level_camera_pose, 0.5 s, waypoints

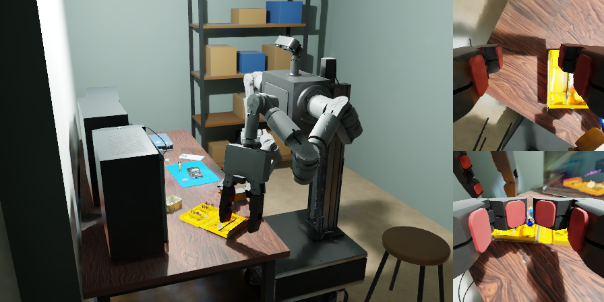R 17 764 1529, -44 21 -87, -88 8 46, 2. L 47 773 1337, -12 97 -20, -75 4 66, 106. Camera 852, 0 34 94, 100 0 0
R504691632456521413412508546002 L512693584488597480425504566106

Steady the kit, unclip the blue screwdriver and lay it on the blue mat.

R482694676426522436436508577000
